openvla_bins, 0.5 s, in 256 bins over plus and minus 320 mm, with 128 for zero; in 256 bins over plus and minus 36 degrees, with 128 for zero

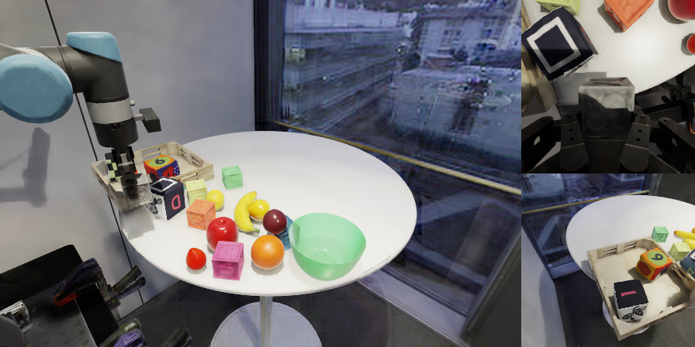R -288 28 604, -1 88 48, 48 43 -76, 45. Camera 452, 0 -88 -48

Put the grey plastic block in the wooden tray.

104 103 176 127 61 89 14
